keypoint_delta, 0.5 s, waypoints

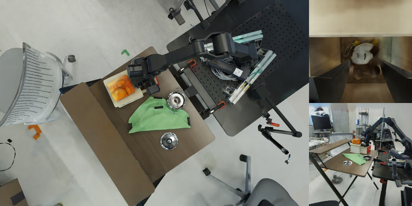R -53 932 159, -22 97 -12, -42 1 91, 49. Camera 985, 0 100 4, 100 0 0

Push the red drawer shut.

R534434517479492487476492496
